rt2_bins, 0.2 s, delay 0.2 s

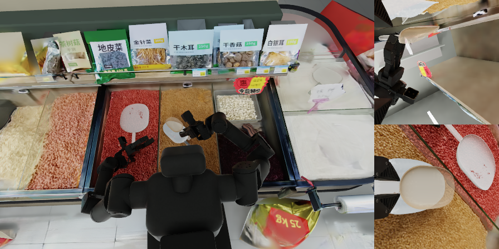R 445 -21 138, 40 43 -80, 67 -74 -7, 22. L 410 158 175, 36 -89 29, -36 16 92, 108. Camera -195 -9 1281, 52 -3 -85, -8 -100 -1

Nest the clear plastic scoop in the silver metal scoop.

0 128 128 124 128 128 128 255 128 128 128 128 128 128 1
